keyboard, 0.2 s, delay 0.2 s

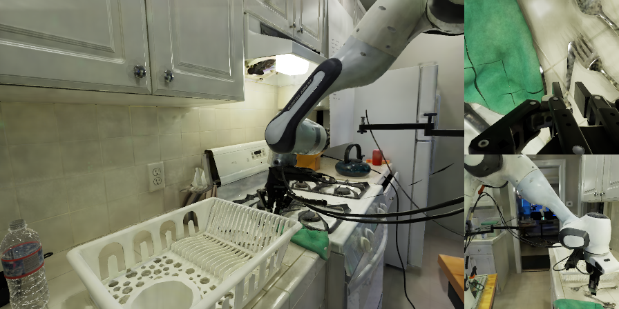R 127 318 706, -16 99 -5, -95 -16 -26, 21. Camera 385, 0 15 99, 100 3 0

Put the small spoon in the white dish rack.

> a2 f6 w1 x1
